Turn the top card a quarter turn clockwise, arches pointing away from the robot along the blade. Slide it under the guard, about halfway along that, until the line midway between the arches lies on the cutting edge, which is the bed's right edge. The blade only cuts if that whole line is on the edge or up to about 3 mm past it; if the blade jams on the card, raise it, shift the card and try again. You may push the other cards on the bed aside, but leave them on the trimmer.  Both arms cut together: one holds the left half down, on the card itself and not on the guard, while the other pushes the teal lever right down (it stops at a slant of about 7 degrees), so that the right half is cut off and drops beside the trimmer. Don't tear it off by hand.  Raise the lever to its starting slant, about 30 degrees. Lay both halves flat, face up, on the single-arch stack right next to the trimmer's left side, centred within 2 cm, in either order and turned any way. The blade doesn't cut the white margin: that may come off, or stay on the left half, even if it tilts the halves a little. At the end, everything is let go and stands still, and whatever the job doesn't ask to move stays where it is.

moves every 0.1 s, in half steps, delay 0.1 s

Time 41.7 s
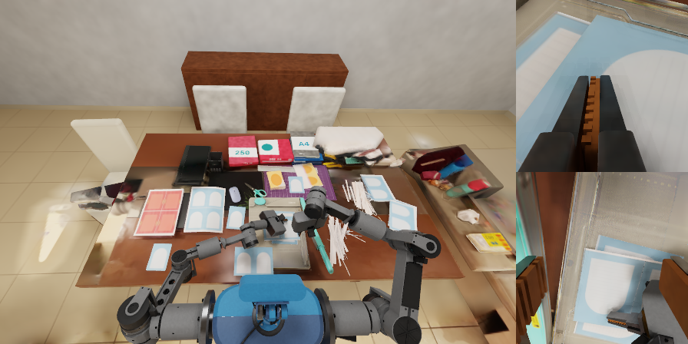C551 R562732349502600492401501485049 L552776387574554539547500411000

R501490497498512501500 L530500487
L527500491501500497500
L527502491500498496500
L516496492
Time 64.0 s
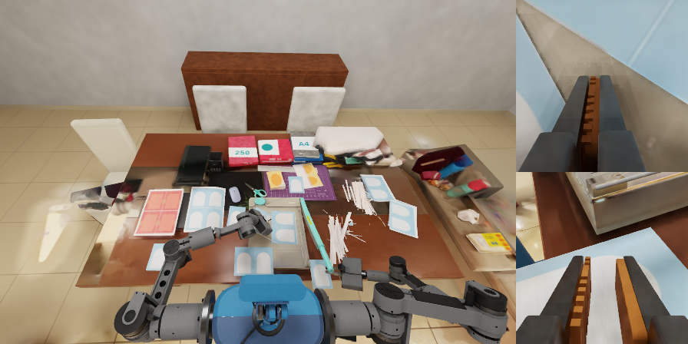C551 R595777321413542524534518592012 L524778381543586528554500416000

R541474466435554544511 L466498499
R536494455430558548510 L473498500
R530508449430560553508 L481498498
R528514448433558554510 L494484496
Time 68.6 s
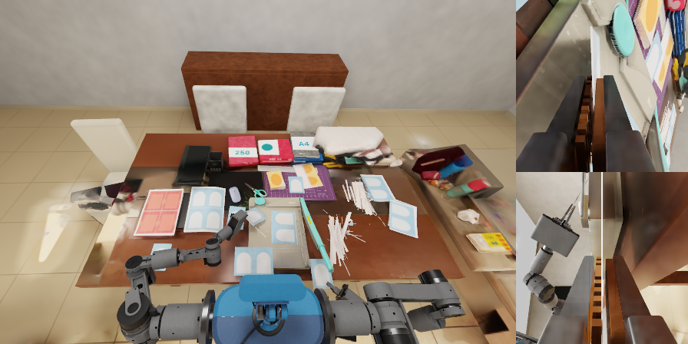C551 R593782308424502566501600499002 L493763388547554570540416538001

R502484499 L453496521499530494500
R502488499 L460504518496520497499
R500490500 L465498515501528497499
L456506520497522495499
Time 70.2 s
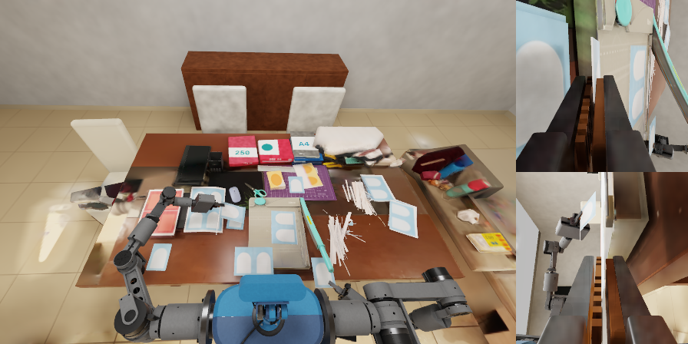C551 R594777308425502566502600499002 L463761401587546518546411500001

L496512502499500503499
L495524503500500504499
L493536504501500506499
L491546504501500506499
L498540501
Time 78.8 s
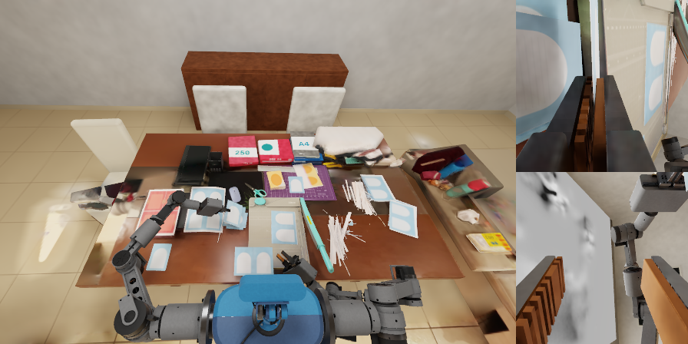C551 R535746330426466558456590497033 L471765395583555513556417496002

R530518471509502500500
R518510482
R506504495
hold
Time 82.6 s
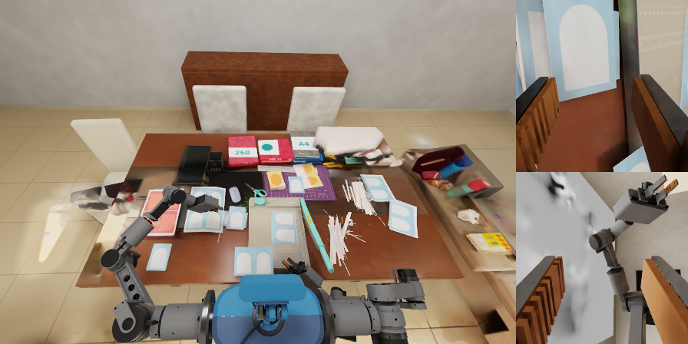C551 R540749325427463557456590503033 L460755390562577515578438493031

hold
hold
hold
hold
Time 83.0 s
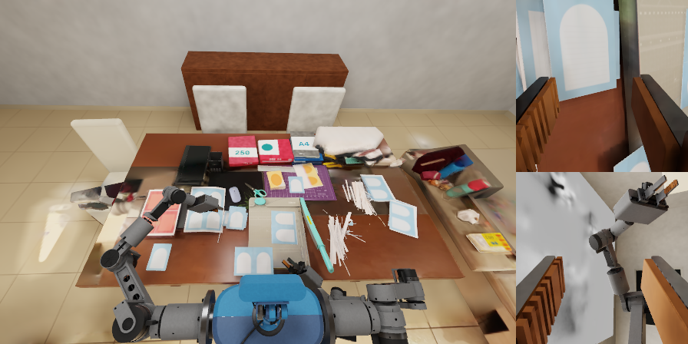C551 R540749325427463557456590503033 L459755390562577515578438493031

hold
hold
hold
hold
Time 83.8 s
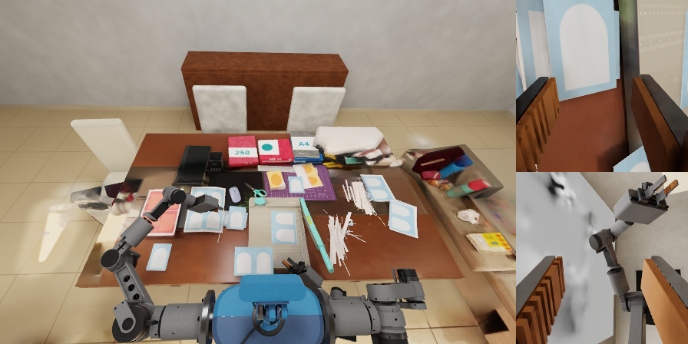C551 R540749325427463557456590503033 L459755390562577515578438493031

done
